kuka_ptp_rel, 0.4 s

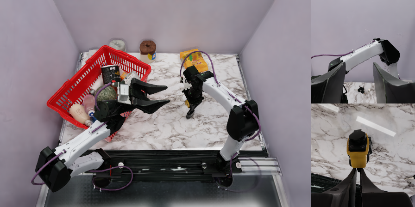R joints 25 103 84 -64 0 -1, 298 -164 105, 11 5 -99, 44 -90 0, 7. L joints -41 60 44 60 36 -25, 165 17 451, 6 -83 55, -99 -12 -6, 48. Camera -151 56 973, 47 -2 -88, 0 -100 2

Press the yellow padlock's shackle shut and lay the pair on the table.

R: PTP_REL {A1 0.18, A2 6.23, A3 4.90, A4 1.48, A5 0.08, A6 -0.19}
R: GRIP(0.0)
L: GRIP(47.7)
